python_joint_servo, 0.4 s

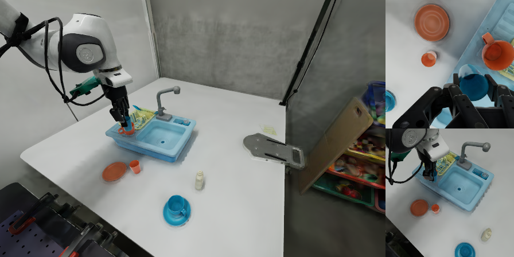R joints 17 19 -10 -129 5 145 64, 532 69 209, -3 -1 -100, 85 53 -3, 42. Camera 212 -390 564, 70 34 -63, 43 -90 0
arm.servo_j([0.305, 0.328, -0.169, -2.248, 0.079, 2.525, 1.117])
arm.gripper.move(0.042)

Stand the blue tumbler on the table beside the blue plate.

arm.servo_j([0.164, 0.280, -0.157, -2.362, 0.072, 2.618, 0.657])
arm.gripper.move(0.001)
